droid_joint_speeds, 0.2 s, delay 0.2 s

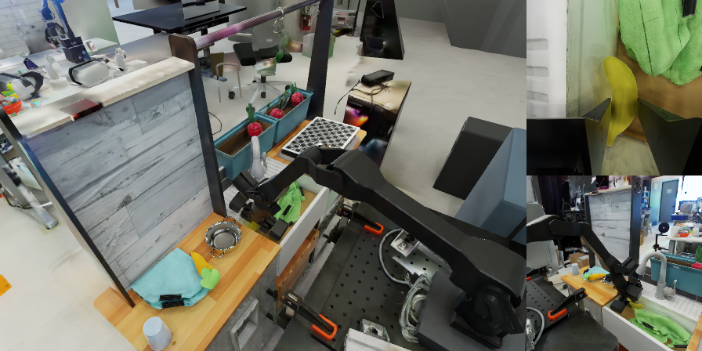R joints -8 170 113 -12 9 76, 541 -99 -49, 33 -20 -92, -94 -11 -32, 27. Camera 164 368 676, 45 -61 -65, -80 -59 0

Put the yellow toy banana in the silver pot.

[0.00, -0.40, -0.53, 0.27, 0.20, -0.04, 0.73]
